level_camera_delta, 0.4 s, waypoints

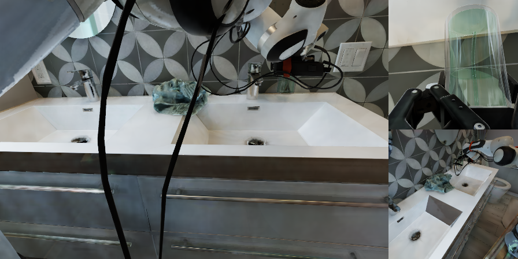R 369 163 782, 26 66 70, -94 0 35, 70. Camera 270, -2 45 89, 100 5 0

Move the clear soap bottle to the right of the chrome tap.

R503517501503498500460
